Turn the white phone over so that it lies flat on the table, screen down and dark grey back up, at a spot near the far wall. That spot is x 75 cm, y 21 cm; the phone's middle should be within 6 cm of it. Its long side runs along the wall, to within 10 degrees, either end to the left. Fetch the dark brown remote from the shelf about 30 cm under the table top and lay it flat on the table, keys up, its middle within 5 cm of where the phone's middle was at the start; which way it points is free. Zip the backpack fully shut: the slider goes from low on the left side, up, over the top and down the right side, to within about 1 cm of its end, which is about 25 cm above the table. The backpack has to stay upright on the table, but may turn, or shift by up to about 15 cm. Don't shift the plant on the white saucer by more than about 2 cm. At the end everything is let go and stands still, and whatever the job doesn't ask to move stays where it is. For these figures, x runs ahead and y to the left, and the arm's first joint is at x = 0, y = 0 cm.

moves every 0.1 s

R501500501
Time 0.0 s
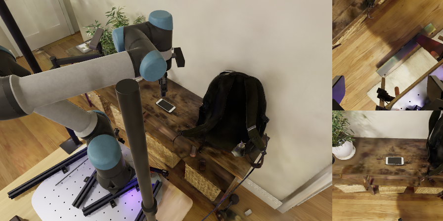C549 R498646408499600498513498401085

R504502505499502500500
R509504511498504500500
R515508518496506499500
R519511524495508499500
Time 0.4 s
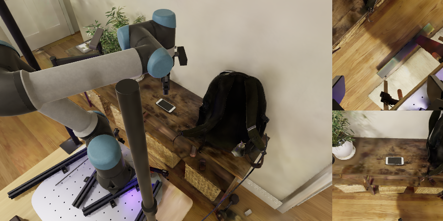C549 R502648412500600495508495400085

R521516531494510498500
R522520538494512498500
R523526546494513496500
R522532553493514495500
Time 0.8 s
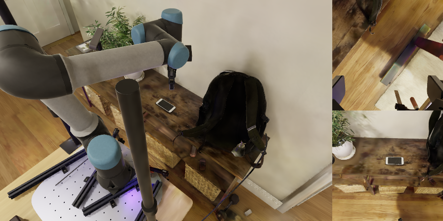C549 R510655427502599488493488401085

R518539559493514494500
R514546563493515493500
R508554567494515492500
R501560569494515490500
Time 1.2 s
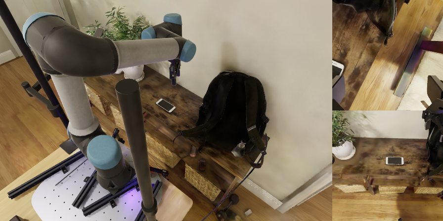C549 R515672450509597479473482405085

R493566570495514489500
R486570568496514488500
R480574565497514488500
R474575560498513487500
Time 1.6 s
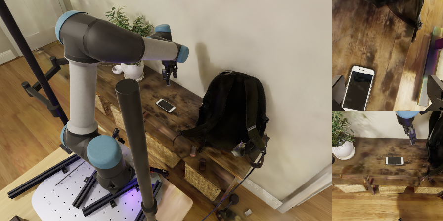C549 R510697475519594472454483413085

R469576554499512487500
R466574547500511488500
R465570539501510489500
R466564532501509490500
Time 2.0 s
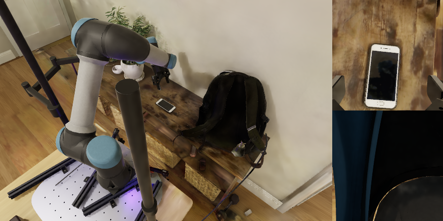C549 R498723492529591470441492420085

R468556524502507491500
R473547518501506492500
R479535511501504494500
R487522506500502496500
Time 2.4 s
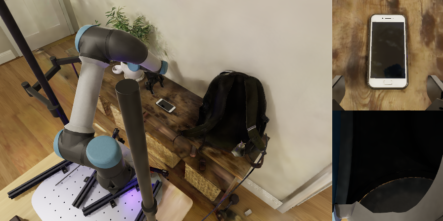C549 R490737498535589469435499424085

R494511501
R498505499
R499503499
R499502499
R499502498
R500502498
hold
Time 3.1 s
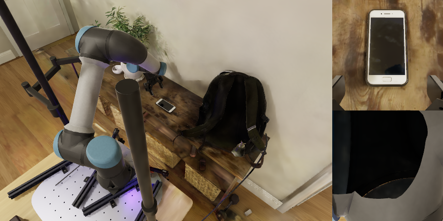C549 R488740498536588469435500424085

hold
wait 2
R501506498
R503511497
R504516496
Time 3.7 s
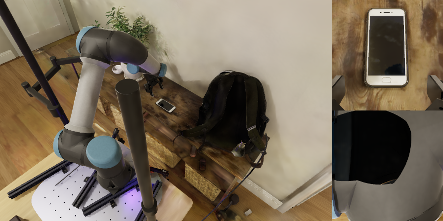C549 R489742498536588469435500424085

R505515495
R504516495
R505516495500501501500
R505516495
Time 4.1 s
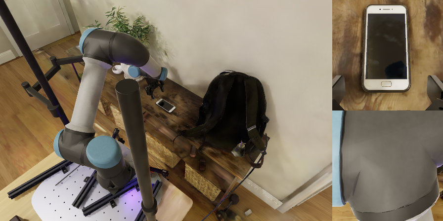C549 R490748497535588469434500425085

R505514495
R503510496
R502510497
R502510497
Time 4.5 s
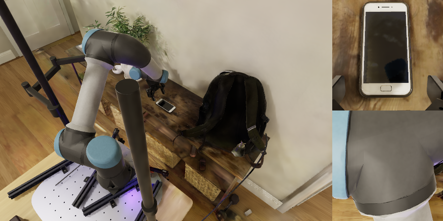C549 R491751496535588469434500425085

R502511497
R503510497
R502507498
R502506498
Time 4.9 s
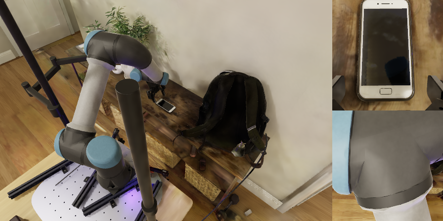C549 R492755495535588469434500425085

R501506498
R502507498
R502507498
R502505498
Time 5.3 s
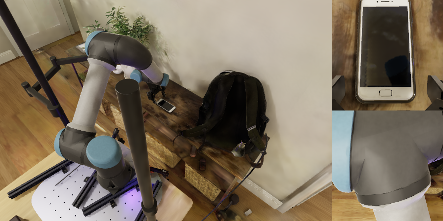C549 R492757495535588469434500425085

R501505499
R501504499
R501505499
R501504499
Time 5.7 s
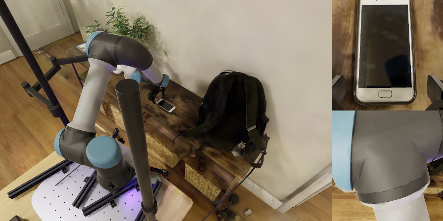C549 R492758494535588469434500425085

R501504499
R501503499
R501503499
R501503499
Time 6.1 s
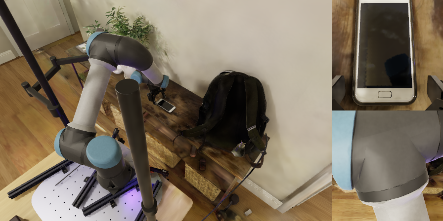C549 R492759494535588469434500425085

R502503499
R502503499
R502503499
R501503500
